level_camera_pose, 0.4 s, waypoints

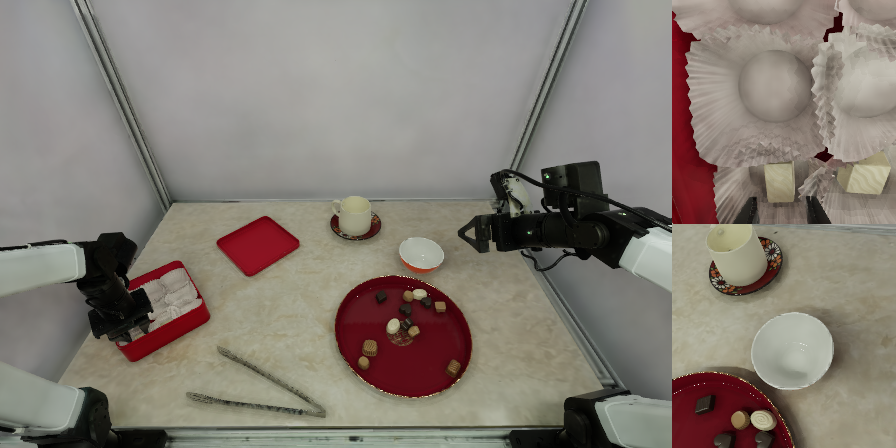R 293 429 489, -38 62 69, 92 17 35, 90. L -432 621 380, -5 100 6, 79 0 61, 25. Camera 666, 0 64 77, 100 1 0
R573607372462562569592517535090 L392655345495600506579500561025

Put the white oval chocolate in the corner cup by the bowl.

L397638346495600506578500562024
